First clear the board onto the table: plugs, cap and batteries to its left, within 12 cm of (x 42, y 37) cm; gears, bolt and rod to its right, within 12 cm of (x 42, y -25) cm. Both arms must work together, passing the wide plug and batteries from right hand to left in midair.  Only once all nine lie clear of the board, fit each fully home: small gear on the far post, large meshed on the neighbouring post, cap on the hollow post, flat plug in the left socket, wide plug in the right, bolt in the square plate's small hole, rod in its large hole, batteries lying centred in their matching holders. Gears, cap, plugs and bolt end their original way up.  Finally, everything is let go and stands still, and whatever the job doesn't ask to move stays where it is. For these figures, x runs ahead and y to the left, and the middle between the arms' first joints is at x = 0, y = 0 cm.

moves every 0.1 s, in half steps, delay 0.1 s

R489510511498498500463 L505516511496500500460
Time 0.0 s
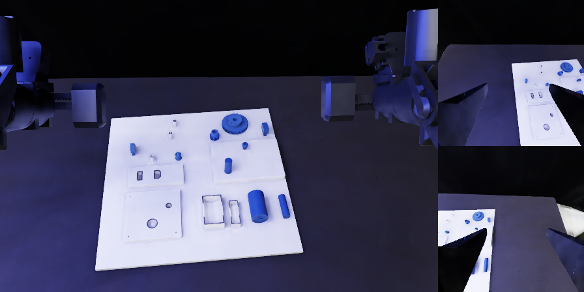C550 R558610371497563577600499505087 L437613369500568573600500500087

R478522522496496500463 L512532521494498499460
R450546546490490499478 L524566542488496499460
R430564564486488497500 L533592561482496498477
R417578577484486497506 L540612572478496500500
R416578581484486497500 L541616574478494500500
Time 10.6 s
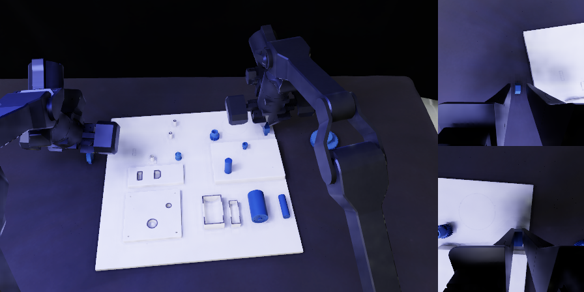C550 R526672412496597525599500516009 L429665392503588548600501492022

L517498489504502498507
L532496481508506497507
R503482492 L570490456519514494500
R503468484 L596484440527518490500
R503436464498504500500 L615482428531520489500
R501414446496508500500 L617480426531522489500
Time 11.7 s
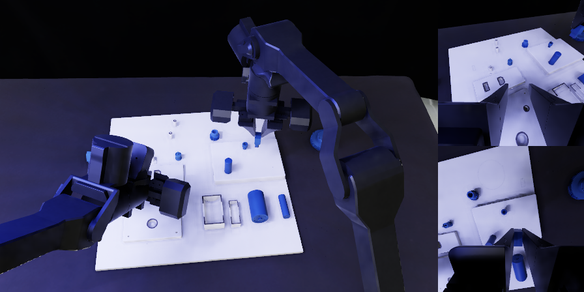C550 R518656386500599512598502482009 L474657364532558575593498462029

R452502407480550504500 L622480441529518491500
R469500439488532503500 L610482480521514492500
R481500462492520501500 L595492513512508495500
R491500483496508502500 L562494528506504497500
R497500494 L536498523
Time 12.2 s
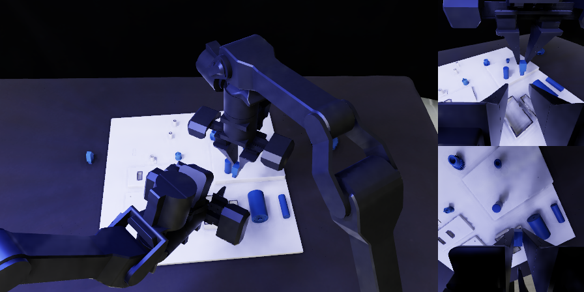C550 R508656369501600499587499451009 L501653358545541580587501451029

L513500515
L506500503
hold
hold
L505506507
L512508517
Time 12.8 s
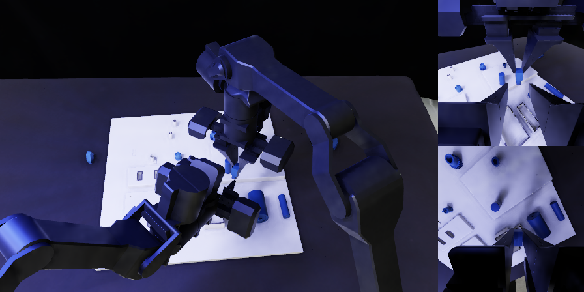C550 R509656369500600499587499450009 L504653361545540580587501451029

L516512524
L518512526
L514512519
L511506515
L503506506
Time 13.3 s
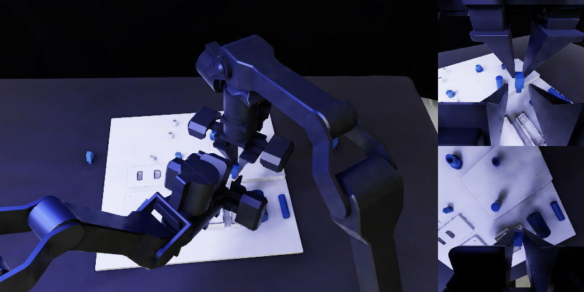C550 R508656369500600499587499450009 L508656366545540580587501451029

hold
L500500500500500500479
L500500500500500500479
L500500500500500500493
hold
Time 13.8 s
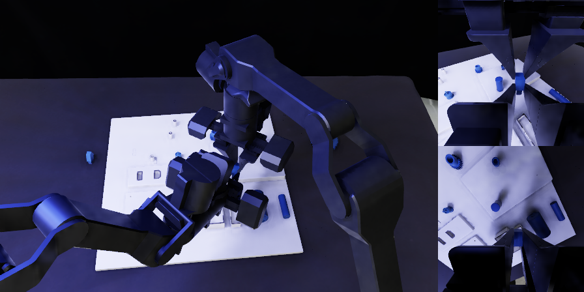C550 R509656369500600499587499450009 L508656366545540580587501451009

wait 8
R500500500500500498516
R500500500500500500516
R500498500500500500509
R500500500
hold
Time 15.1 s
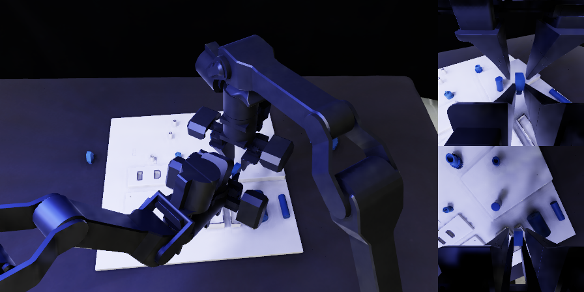C550 R508656369500600499587499451023 L508656367545540580587501451009

hold
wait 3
R500484498
R504470496
R499464510508490501500 L487500487
R494466526514480499500 L474502474
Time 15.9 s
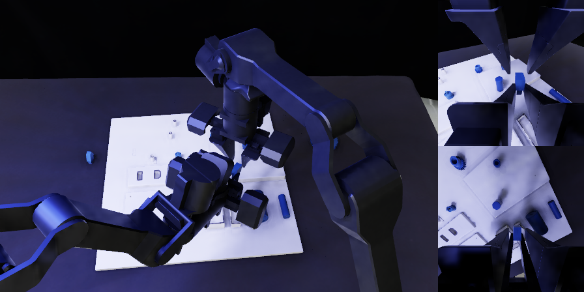C550 R508652369500600499587499451023 L507656366545540580587501451009

R483488559524458498509 L438502470500496500500
R474506582534442499509 L408500474502490500500
R471522596540432498500 L381500505504482500500
R469526602542430498500 L373496533504478498500
R467530601540430498500 L369492548506476499500
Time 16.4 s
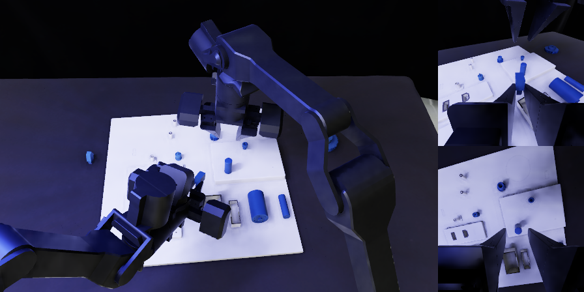C550 R503652386495597524600507494031 L487657363538540584591501459009

R467534599540430498500 L371496549506476501500
R473544582534444499500 L371496549506476501500
R480554564526456498500 L369496550504476498500
R489548533514476499500 L371496551504476498500
R495536512504490498500 L371494551506476499500
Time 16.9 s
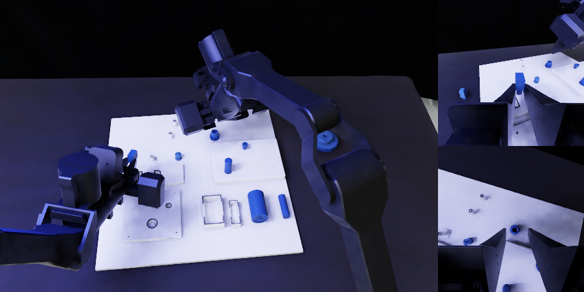C550 R497663407479588544591501542031 L454656376519536591598501479009

R498516502 L371494549506476501500
R500504502 L371496549504476500500
L377504547504476500500
L385512546504478500500
L421546533504486500500
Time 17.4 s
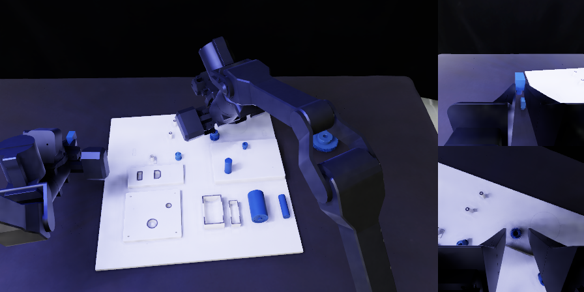C550 R496666407478587544589500545031 L422656388499532595600501500009

L452578520502492498500
L483584509
L492570503
L498546500
L500528500
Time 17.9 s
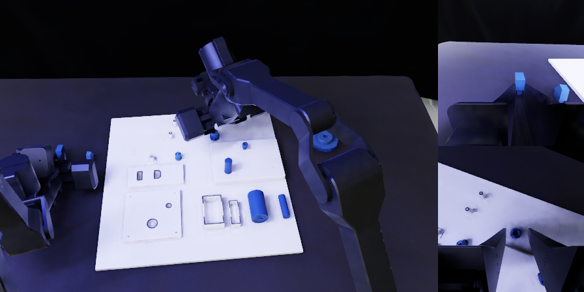C550 R496666407478587544589500545031 L413673391494531595600500506009

L500512500
hold
hold
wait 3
R500516500 L498500500500498500516
R500532500 L500498500500498500516
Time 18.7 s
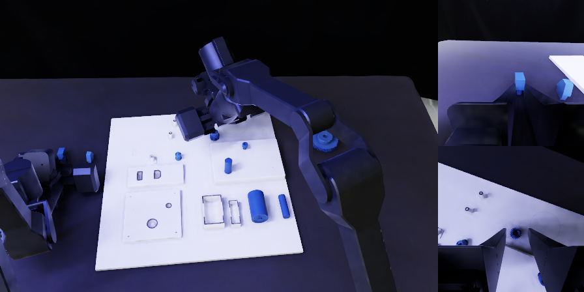C550 R496667407478587544589500545031 L414674391495530595600500505012

R500538498 L500500500498500500509
R500534500 L498496500
R500518500 L498496500
R500508500
R502502498500500500478 L500478502
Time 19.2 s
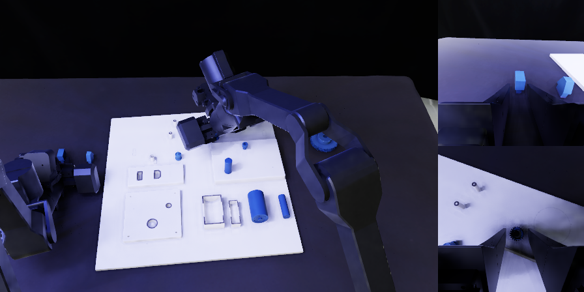C550 R496673407478587544589500545031 L414675391494532595600500506024

R500498500502500500478 L500464500
R500500498500500500491 L510452501498502502500
R500504498 L520448500494502501500
R500482500 L564460502482510504505
R500462500 L600478503467516505505
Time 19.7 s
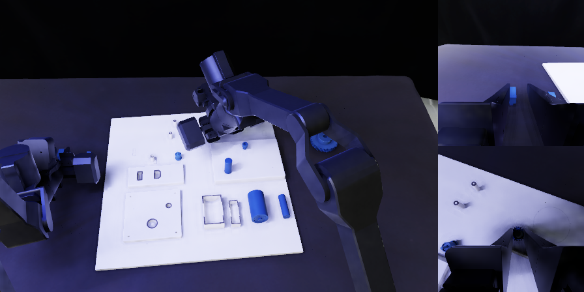C550 R497673407478587544589500545013 L417666391496535594600501504025

R526446496502504500506 L626490503459522506500
R555440495502510500500 L626496503457522506500
R599462491500520500500 L630498504457522506500
R628484487500526500500 L630500502457522506500
R642500487500530500500 L630498502459522506500
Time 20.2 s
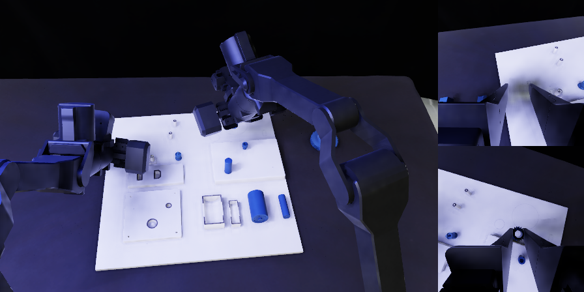C550 R510662406482587546593500537013 L448664392510566575598504483029

R640502487500530500500 L628500502459522506500
R624518487500526500500 L608502502465518507500
R608534488500522500500 L592504500469516505500
R561552493500512500500 L556508503480510502500
R524560498 L532510503490506501500
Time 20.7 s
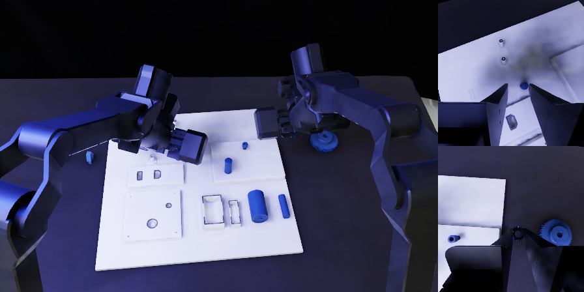C550 R541667403493587549599500514013 L476665392516586549594502466029

R502548500 L512508503
R500530500
R500510500
R500504498
hold
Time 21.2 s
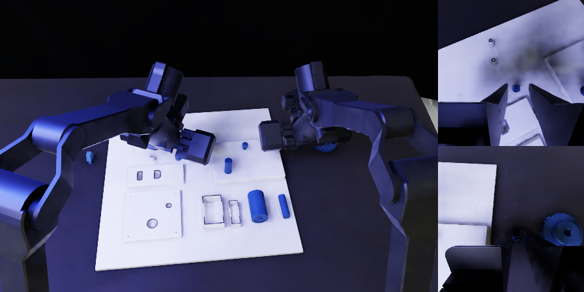C550 R543675403494587549599500514013 L478667392516587546593501464029

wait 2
R500500500500500500516 L500518500
R500500500500500500516 L498534500
R500500500500500500509 L500540500
L500532500
L500516500
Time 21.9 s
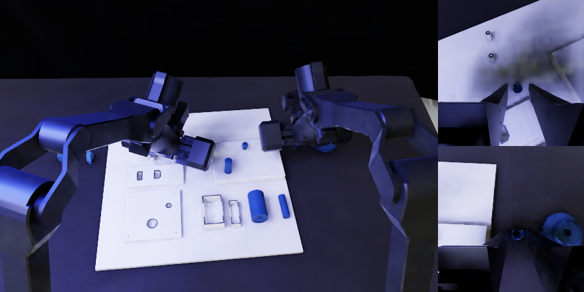C550 R543675402494587549599500514026 L478672392516587546594501465029

L500506500
L500500502500500500479
L500502500500500500479
L500500500500500500493
hold
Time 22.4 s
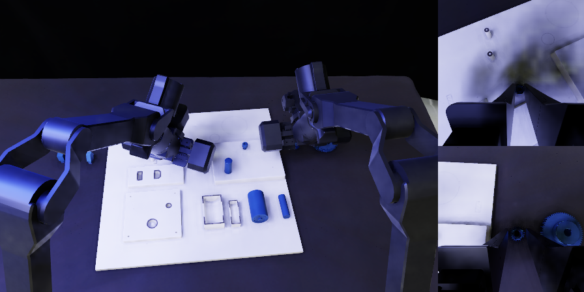C550 R543675402494587549599500514026 L478674392516587546594501465010

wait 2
R500482500
R500466500
R486454479492500499500 L498484500
R472456453484502499500 L498464500
R449472415470504497523 L469454491500492500500
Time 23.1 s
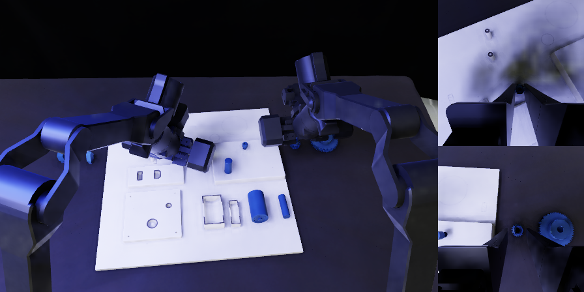C550 R541669400494589545599500514026 L478672392516587546594501465010

R436488392460504496523 L439454482500486500500
R429496379456504496510 L398474475500476500500
R431498377456504494500 L375492467498468500500
R439498394462504497500 L361502463498464500500
R448498411468502497500 L361502463500466500500
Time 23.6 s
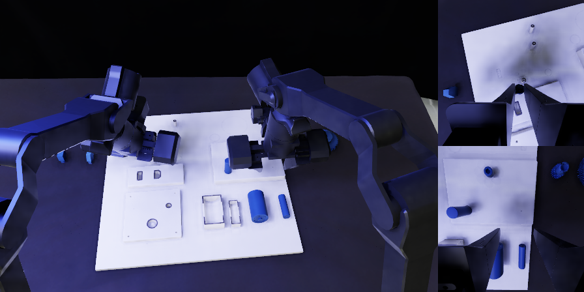C550 R525666372499599513599500510048 L456665386508587548599501483010

R465500441478502498500 L370514468500470500500
R479500464486502499500 L380524471500472500500
R491500485 L425542481500482500500
R496500496 L461556488500490500500
L490546495
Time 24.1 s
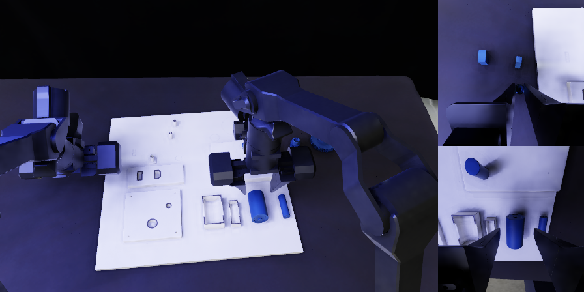C550 R518665361500600499600500509048 L429670380496587549600501506010

L498528500
L500512502
L502506498
hold
hold
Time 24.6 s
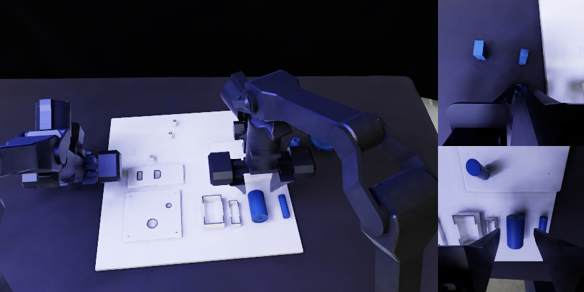C550 R518665361500600499600500509048 L428675380496587549600501507010

R500512500 L500502498498500500516
R500522500 L500502498498500500516
R500536498 L500500500500500500509
R500542498
R498534498
R500522500
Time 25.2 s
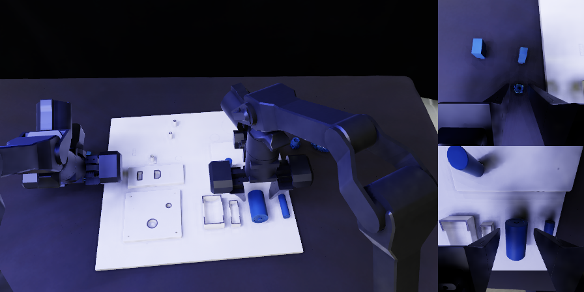C550 R518672361500600499600500509048 L429676379496587549600501507025

R498508500 L500484498
L500468498
R500500500500498500477 L519444490506506499500
R500500500500498500477 L538430477512510497500
R500500500500500500490 L574444459521520494524
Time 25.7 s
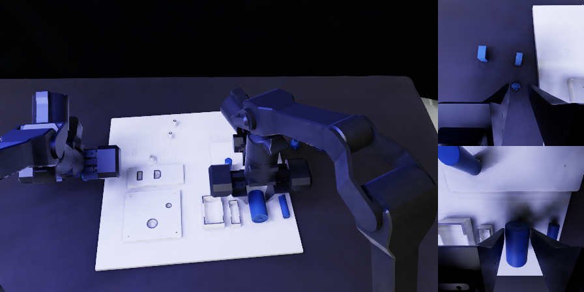C550 R518674361500600499600500509033 L431668378497586551600500505025

L598464443527526492524
R500482500 L612478436531530493511
R500466500 L612480434533530491500
R490442503502512500506 L612478436535530491500
R484428503500526500500 L612480434533528491500
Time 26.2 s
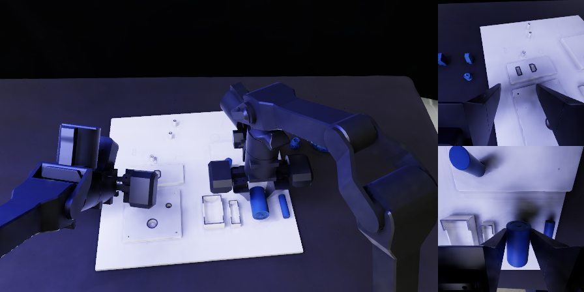C550 R518670361500600499600500509030 L456659364517571569598496480049

R467440505500550502500 L614478434533528491500
R459460506500568502500 L612480434533530491500
R459478506500568500500 L615480446533528493500
R463482505498558500500 L616480458531526493500
R476488504500540500500 L601484491521516494500
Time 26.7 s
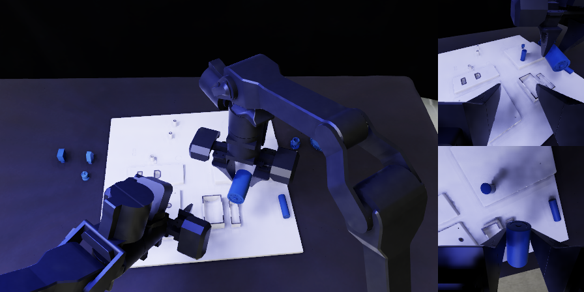C550 R509659362500600499593500463030 L485654349540547578589499455049

R484492503500526502500 L583490520511510495500
R492496501500510500500 L554494529
L532496523
L513498513
L506500505
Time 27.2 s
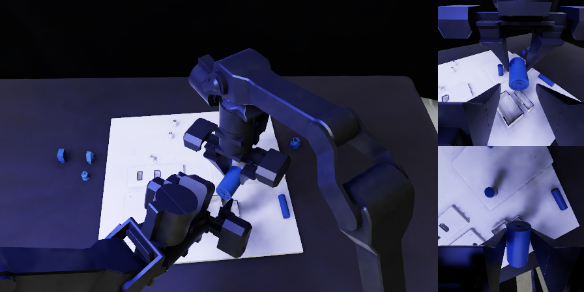C550 R506657363500600499586499449030 L501653352547541579586500449049

hold
hold
hold
L505504509
L511508517
L514508525
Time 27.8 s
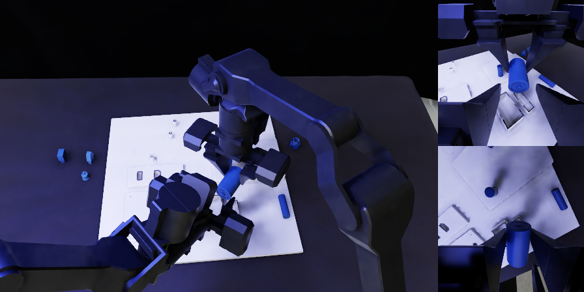C550 R506657363500600499586499449030 L502653354546541579586501449049

L516510528
L512508521
L511506515
L505504509
hold
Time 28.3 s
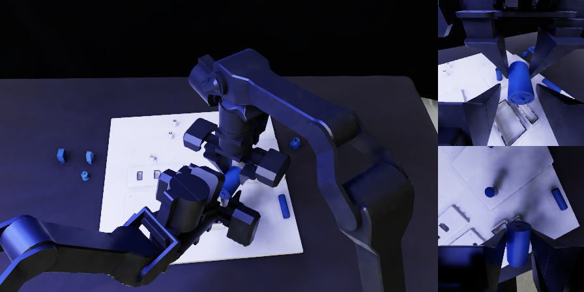C550 R506657363500600499586499449030 L504656358546541579586500449049

L500498500502500500476
L500498500502500500476
L498500500500500500491
hold
L500500500500500500495
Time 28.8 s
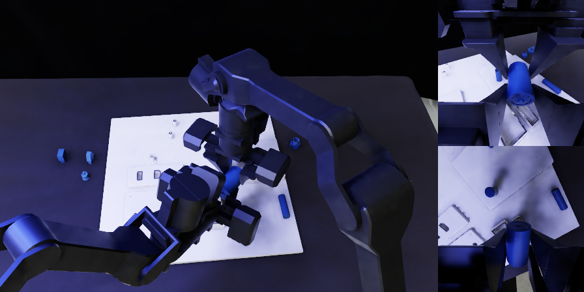C550 R506657363500600499586499449030 L505656359547540579586501449030

L500500500500500500495
L500500500500500500505
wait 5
R500500500500500500516
R500500500500500500516
R500500500500500500509
hold
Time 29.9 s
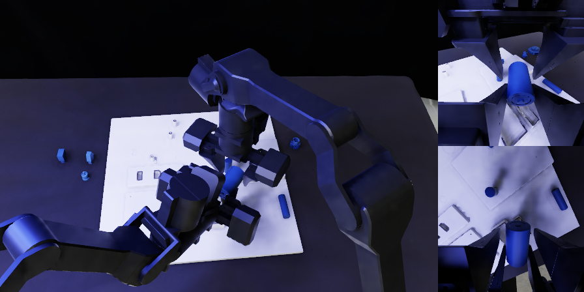C550 R506657363500600499586499449046 L504656359546540579586501449030

hold
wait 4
R500484498
R500466498
R501454508504496500500 L489500489
R503450514506490501500 L476502476
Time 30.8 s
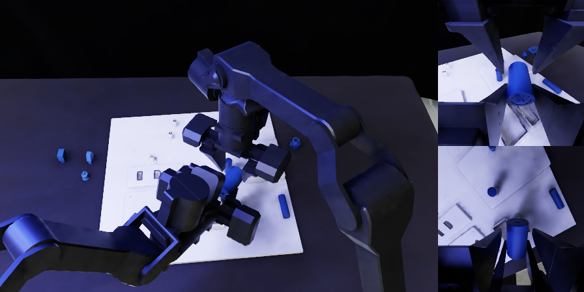C550 R506653363500600499586500449044 L504656358546540579586501449030

R508472541520470500485 L437504466500494500500
R515498562530454497485 L403504461500488500500
R519522582539438495495 L377506485500478500500
R518528590543432496506 L369508508500472500500
R520534594545430496500 L365506524500470500500
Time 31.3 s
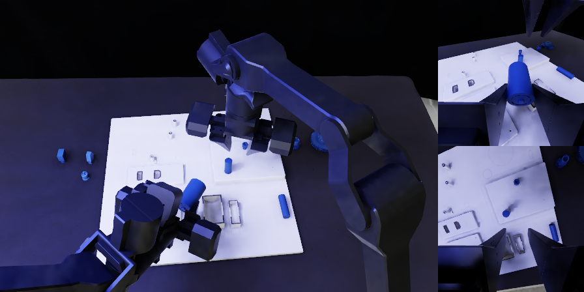C550 R509651376497598520598506484029 L483657353537541583591501459030

R520534592545432494500 L367508524500470500500
R515538578537442495500 L367508522500470500500
R510546563530452497500 L367506522502468500500
R505542537516474499500 L365506522502468500500
R503534514508488499500 L365506524500470500500
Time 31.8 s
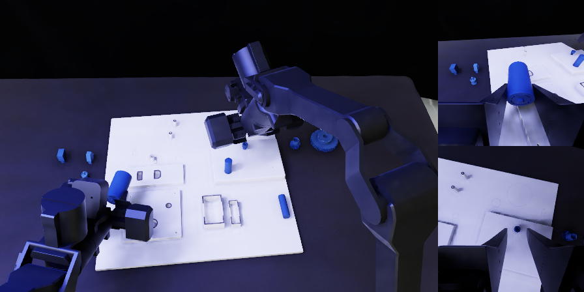C550 R513661395483588545594501535028 L449659359513541590599500485030

R500516504 L365506524500470500500
R500506502 L365506524500470502500
L367506522502470502500
L363506524500468502500
L386524522502474500500
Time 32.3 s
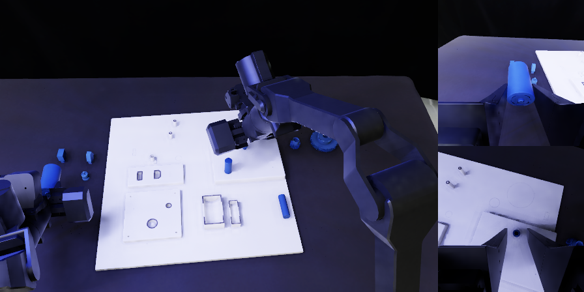C550 R513665396481587546593500537028 L415661364488541591599501513030

L404544517500478500500
L447556509500488500500
L475558506
L494544503
L496526502
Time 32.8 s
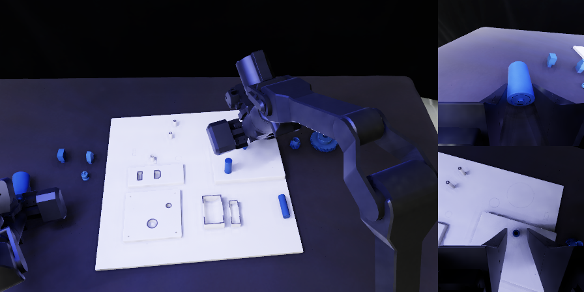C550 R513665396481587546593500537028 L399672367477541588597500525030

L500510502
hold
hold
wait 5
R500516500 L500500500500498500515
R496530500 L500498500500498500515
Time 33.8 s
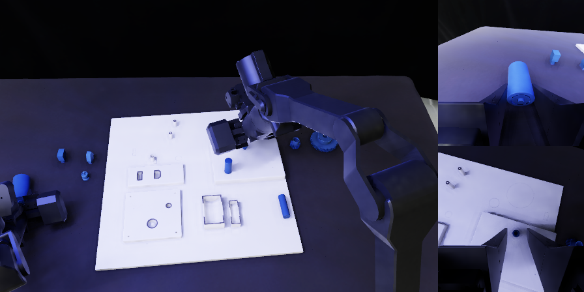C550 R513665396481587546593500537028 L399674367477540589597500525033

R498538498 L502500498500500500510
R498532498
R500516500 L498484500
R500504498 L500472502
R500500500500500500480 L500452500
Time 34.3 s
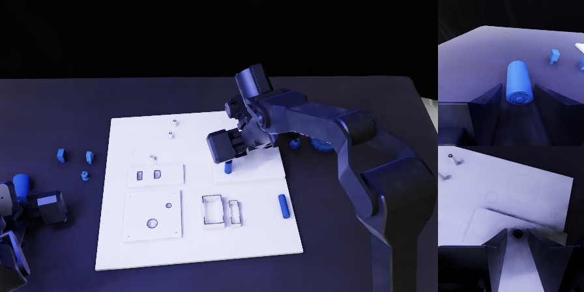C550 R513672396481587546593500538028 L399673367477540588597501525045

R500500500500500500480 L500438500
R500500500500500500492 L498448500
L500466502
R500488498 L498482502
R500478498 L498492502
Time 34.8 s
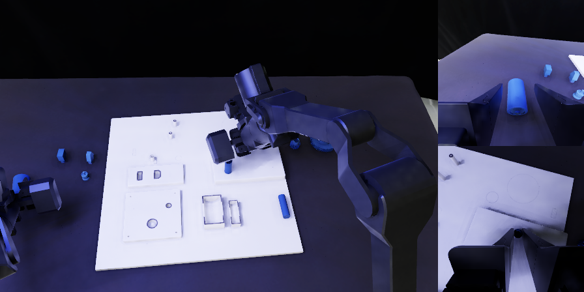C550 R513671396481587546593500538010 L399663367477541588597500525045

R500464500
R502458498 L500496500
R529462487500506502500
R554472475500512502500 L500496502
R588494460498518500500
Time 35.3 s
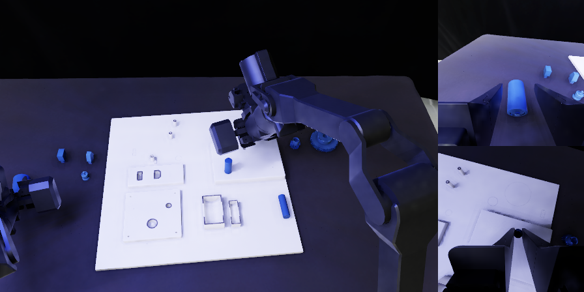C550 R517663394482587547594500535009 L399663367477540588597501525045

R607506451498522500500
R607526451498522500500
R594534456500520500500
R557544471500512500500
R529548487500506500500
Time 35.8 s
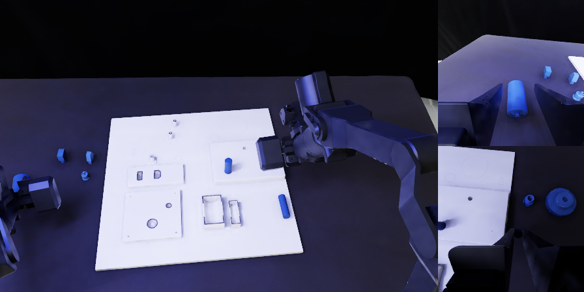C550 R540667384491587548598500518009 L399663367477540589597501525045

R508536497
R502526498
R500510498
R500504500
hold
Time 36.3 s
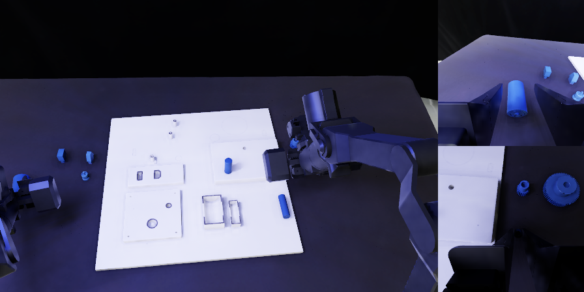C550 R543673383492587549599500516009 L399662367477540589597501525045

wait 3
R500500498500500500516
R500500500500500500516
R500502500500500500510
hold
hold
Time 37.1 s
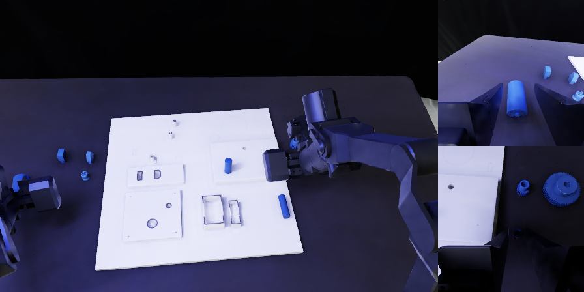C550 R543673383492587549599500517023 L399662367477540589597501525045

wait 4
R500484500
R500468500
R491458485490502499500
R485458470478502496500
R469476441456506494508
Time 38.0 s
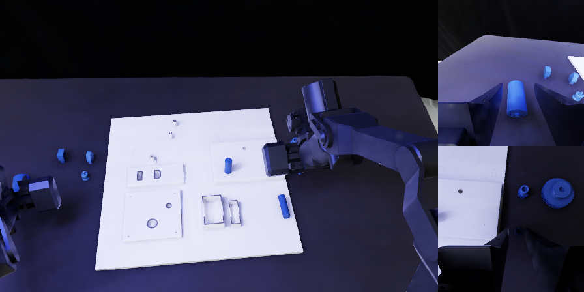C550 R542667381492589544599501517023 L399662367477540589597501525045

R457494420441508491508
R457510418441508491500
R464514430450506493500
R480520460470504497500
R488522481484502499500
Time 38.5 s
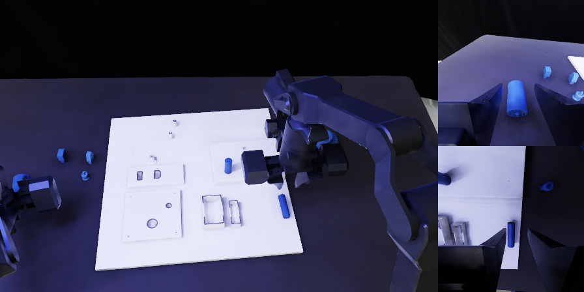C550 R533667363499600504599500511031 L399662367477540589597501525045

R496514496
R500504498
hold
hold
R500516500
R500534500
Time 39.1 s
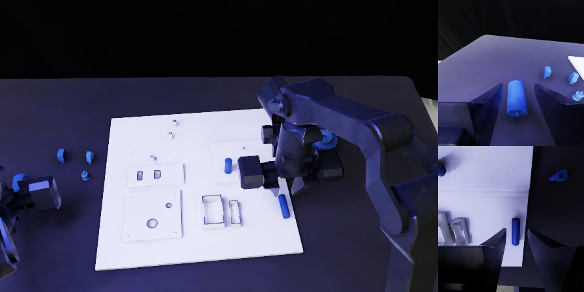C550 R532670362500600499599500511031 L399662367477540589597501525045

R500538500 L514498495500504500486
R500532498 L533498491498508498486
R500516498 L570496482498516498500
R500506498 L601492475500524500500
R500500502500500500478 L621492469500530500500
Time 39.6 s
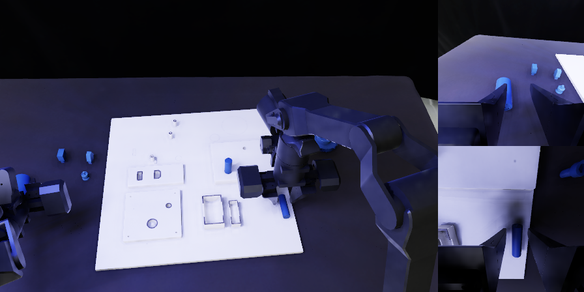C550 R532676362500600499599500511031 L409661365484540590599500517031

R500500500500500500478 L627490467500530500500
R500500500500500500491 L630492466498530500500
L628492465498530498500
R500484500 L630492466498532498500
R498466500 L630490466500530500500
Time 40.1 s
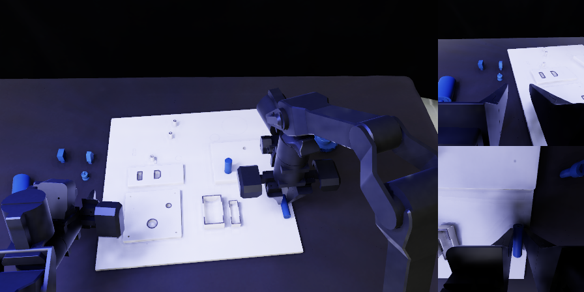C550 R532676362500600499599500511012 L441658357509541591599500490030

R480442502500514500500 L628488465500530500500
R462426501500530500500 L626490465500530500500
R430438502502552502500 L627488467500530500500
R412460500500568502500 L630488466500530500500
R414478500498566502500 L629488478500528500500
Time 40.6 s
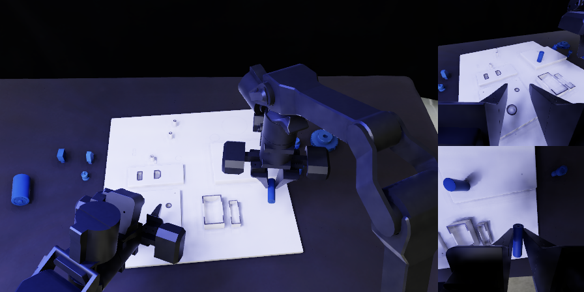C550 R522662362500600500599500485012 L474655348533540585593501463030

R426482499498558500500 L627490491498526498500
R450488501500538500500 L605492516500516498500
R470492501500524500500 L583496532500510500500
R490498501500510500500 L551498531
R496500500 L532500521
